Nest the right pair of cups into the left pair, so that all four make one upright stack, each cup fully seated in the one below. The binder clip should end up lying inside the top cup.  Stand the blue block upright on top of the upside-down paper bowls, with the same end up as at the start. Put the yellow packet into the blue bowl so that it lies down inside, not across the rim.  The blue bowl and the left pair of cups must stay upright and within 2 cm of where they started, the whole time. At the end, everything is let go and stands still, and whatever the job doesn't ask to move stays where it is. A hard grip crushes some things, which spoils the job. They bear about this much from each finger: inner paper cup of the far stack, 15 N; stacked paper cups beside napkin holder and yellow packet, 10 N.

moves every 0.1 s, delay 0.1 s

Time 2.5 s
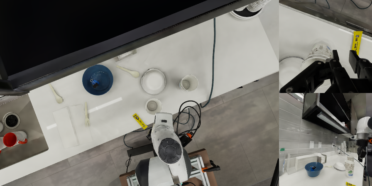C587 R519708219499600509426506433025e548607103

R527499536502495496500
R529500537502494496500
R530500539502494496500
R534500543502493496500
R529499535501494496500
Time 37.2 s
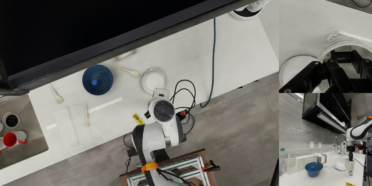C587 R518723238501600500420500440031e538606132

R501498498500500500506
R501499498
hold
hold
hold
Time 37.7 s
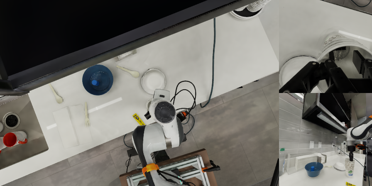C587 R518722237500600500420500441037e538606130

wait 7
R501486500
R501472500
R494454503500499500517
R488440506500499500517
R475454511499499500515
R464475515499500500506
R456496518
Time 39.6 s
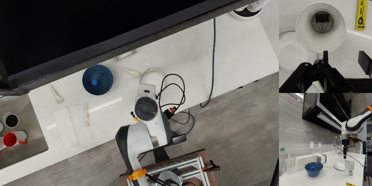C587 R501709243500600501421501438054e536607133

R463509523498503500500
R461510524498503500500
R456511526
R465509522
R463510522
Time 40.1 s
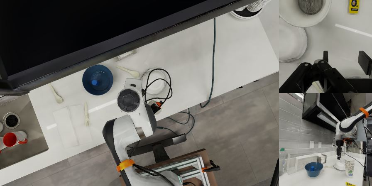C587 R488711249500600501421500439054e531609142

R462511523
R458511525
R466510521
R466511522
R464511523
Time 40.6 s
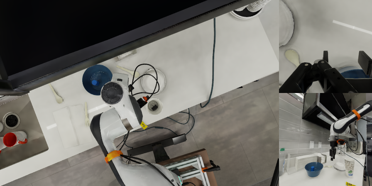C587 R474714254498600501421499439054e526613151

R459511525
R467510521
R465511522
R464512523
R459513526
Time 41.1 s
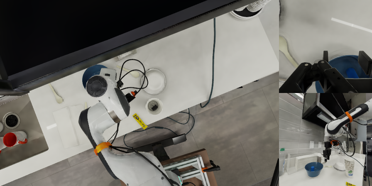C587 R461717260499600501421499439054e520619159

R467511522
R465513522
R465513523
R465512523
R467512522
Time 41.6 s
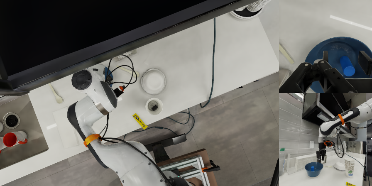C587 R449720265499600501421499439054e514627167

R477510517
R481509516
R484508514
R485507513
R486507512
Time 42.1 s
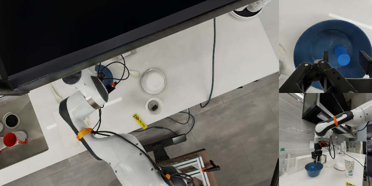C587 R440722270499600500421499439054e509634172

R487507510
R488507510
R489507509
R490508509
R492507508
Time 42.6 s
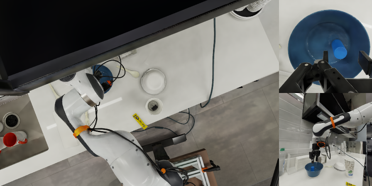C587 R436722272499600500421499439054e506639175

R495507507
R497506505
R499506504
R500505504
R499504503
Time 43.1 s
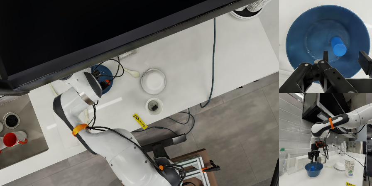C587 R435723273499600500420500439054e504642176

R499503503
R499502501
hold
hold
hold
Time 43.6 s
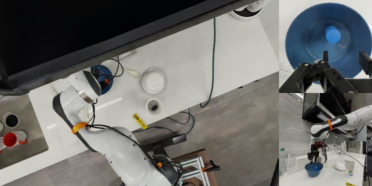C587 R434725274500600499420500440054e504644177

hold
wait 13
R510508495
R518516492
R521526492
R520532493
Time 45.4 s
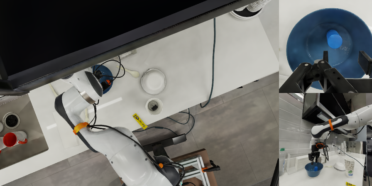C587 R437727272501600498419500441054e505642177

R513535495
R506536497
R501524500502498502500
R499513502502498502500
R498504505503498502500
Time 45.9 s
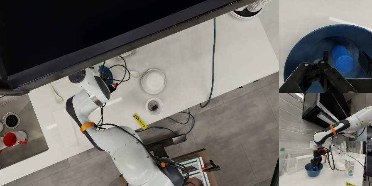C587 R442739269501600497419500441054e507640176

R498500506503499501500
R498499506
R498500506
R498500505
R499501503
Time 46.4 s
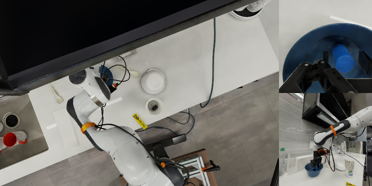C587 R441739270501600499419500441054e507640176

R500501502500499500460
R501501501500499500460
R501501501500500500460
R500501501500500500460
R499500500500500500466
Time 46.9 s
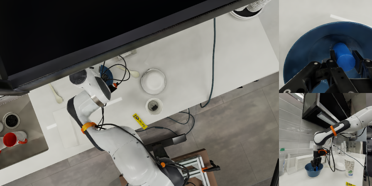C587 R441739271500600500420500440031e507640176

R499500500500500500470
R499500500500500500470
R499500500500500500470
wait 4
R499487500
R499474500
R507454500
R515438500
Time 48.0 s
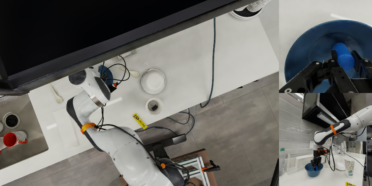C587 R441736271500600501420501440029e508638175

R534436499498498500490
R549441499497498500490
R555456498497498501490
R555469496496499501490
R551478492496499501490
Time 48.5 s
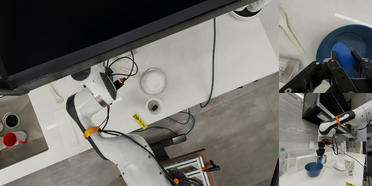C587 R454716274501600503421502438029e514630171

R534487489496499501490
R533491489497498501490
R536493489497498501490
R542493491497498501490
R533494493
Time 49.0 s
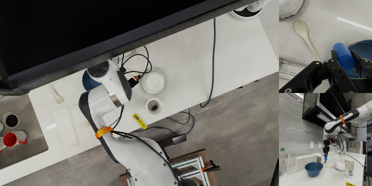C587 R469711274502600502423502437029e520625167

R535498494
R536502494
R541505495499498502490
R530504496
R532504496
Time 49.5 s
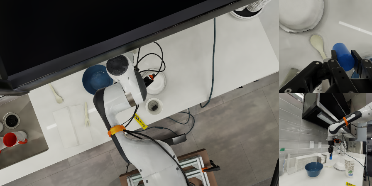C587 R485712275502600500424502436029e525621165

R533505497
R538507497500499503490
R529505497
R531505497500499503490
R532506498
